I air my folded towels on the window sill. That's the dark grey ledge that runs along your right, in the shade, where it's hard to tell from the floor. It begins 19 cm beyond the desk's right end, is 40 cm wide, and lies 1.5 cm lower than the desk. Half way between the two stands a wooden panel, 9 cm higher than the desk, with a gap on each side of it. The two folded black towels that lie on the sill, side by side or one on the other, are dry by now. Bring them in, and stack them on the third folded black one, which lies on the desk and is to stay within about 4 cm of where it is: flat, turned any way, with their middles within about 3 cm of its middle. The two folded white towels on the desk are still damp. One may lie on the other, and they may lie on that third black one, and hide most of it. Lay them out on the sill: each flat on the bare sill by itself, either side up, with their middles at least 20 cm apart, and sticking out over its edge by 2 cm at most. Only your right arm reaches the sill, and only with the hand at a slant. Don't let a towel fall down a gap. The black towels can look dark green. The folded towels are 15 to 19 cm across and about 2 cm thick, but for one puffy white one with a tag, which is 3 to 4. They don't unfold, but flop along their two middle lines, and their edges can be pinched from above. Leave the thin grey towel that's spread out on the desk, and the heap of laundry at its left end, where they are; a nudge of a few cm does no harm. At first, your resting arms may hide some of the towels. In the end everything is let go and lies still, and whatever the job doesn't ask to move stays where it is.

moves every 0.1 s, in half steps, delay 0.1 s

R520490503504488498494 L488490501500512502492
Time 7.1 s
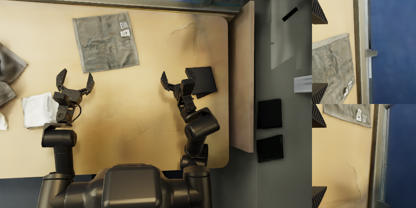C582 R559737296485558580599502517108e582730176 L445743297516529594599497485108e429731151

R543478507506478496495 L478480500498524504492
R591470510509468491485 L450470498497536510481e388472526
R607460509511458491487e669400454 L441462494497544512484e370458535
R636466500507458483480 L427464491495544518478
R640470496505458484486 L431468485495544520485
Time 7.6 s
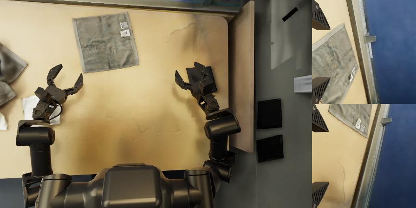C582 R575727297460552576587495550091e609715170 L437737294546535582587502451087e407723157

R644474490503462480482 L428472477496544524483
R645480484502466478488 L428478471496542526489
R643484476502470474486 L429482463498538530487
R642492470502474470491 L431490455498536532492
R636496462503478464490 L434496448500536534492
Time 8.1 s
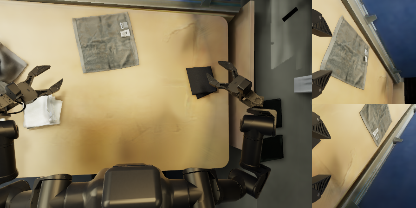C582 R609721292448559561562477575069e627695165 L422731284563551558558519421066e387708163

R633500457503482460493 L434498445505534538495
R627508447507488455494 L436502438509532539500
R622512443509490453500 L437504436511530539500
R612520438509494455500 L439508432513526539500
R608522438513496453500 L441508428517524541500
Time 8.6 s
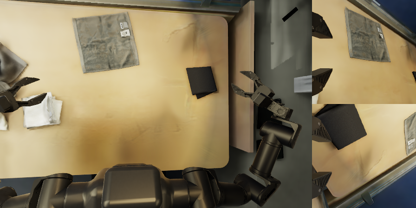C582 R640723279467573560537451579061e628690159 L406731268557569545521541411062e382700158

R606526432513500453500 L444510420517520541500
R609528430511506453500 L450510415517516543500
R611532430507516457500 L461512408513504547500
R611534428503524460500 L471514404507492548500
R600534435496532468500 L492510414499478540500
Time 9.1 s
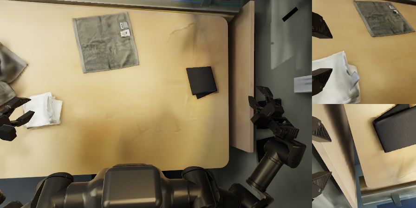C582 R666729264500574567519434573061e623693148 L395735249533580549495554416062e389701143

R590534442492540476500 L505510427490466535500
R575528453491544485500 L518506445486464525500
R563530459487546491500 L525504456485464517500
R550528470488546497500 L524504472489474509500
R540524477490546503500 L525504482492482503500
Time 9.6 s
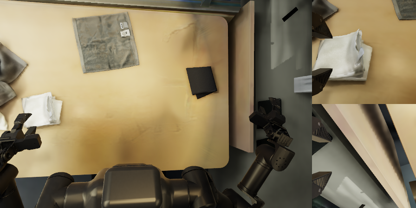C582 R688738250537577552536437568061e617698143 L395738233497589545509545411062e405703126

R535522482490546507500 L511504491496490502500e493484492
R533520488491546509500 L512502497e487478493
R530518492493546511500 L504502498
R528518492495546510500
R526518494497546512500
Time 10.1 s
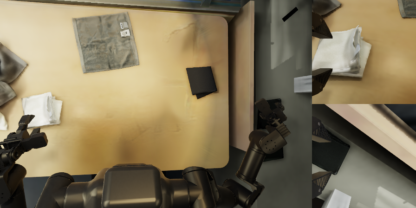C582 R699744244549584523570447548061e621699156 L397739231493591542514542411062e405701124

R526518496499546514500
R526514496501548514500
R524514496501548514500 Le490488499
R520514497503544516500 Le490486499
R518510499505540514500
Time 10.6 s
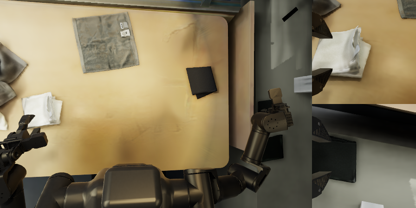C582 R704749241543590504589457516061e626697172 L397739232493591542514543411062e404700124

R514506501505530510500
R510504503505522508500
R506500502502512504500
hold
hold
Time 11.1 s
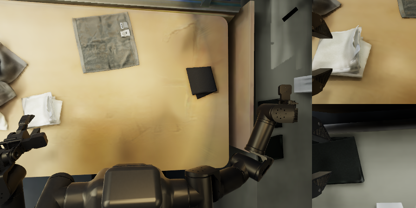C582 R707751240537593498593463496061e627694184 L397738231493591542514542411062e404699123

hold
hold
R494526494 L506524500
R487554489 L512548499500496498500
R481576485 L520566495496494496500
R481576487 L522568494
